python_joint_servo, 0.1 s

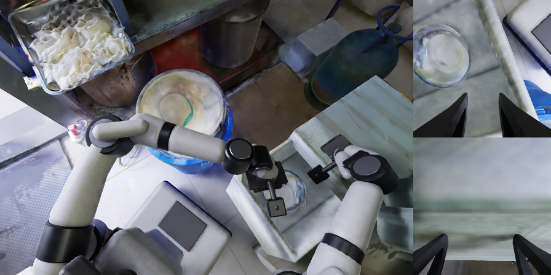R joints -98 30 -81 -41 -44 -54 -41, 586 -305 691, 44 -25 -86, 37 93 -9, 68. L joints -94 20 -66 -98 22 23 -78, 366 -153 673, -13 -24 -96, -70 71 -8, 32. Camera 216 -51 1324, 26 19 -95, 58 -81 0
right.servo_j([-1.713, 0.524, -1.407, -0.723, -0.765, -0.950, -0.720])
right.gripper.move(0.068)
left.servo_j([-1.634, 0.344, -1.145, -1.704, 0.385, 0.402, -1.358])
left.gripper.move(0.032)

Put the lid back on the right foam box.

right.gripper.move(0.069)
left.servo_j([-1.678, 0.488, -1.122, -1.824, 0.454, 0.436, -1.336])
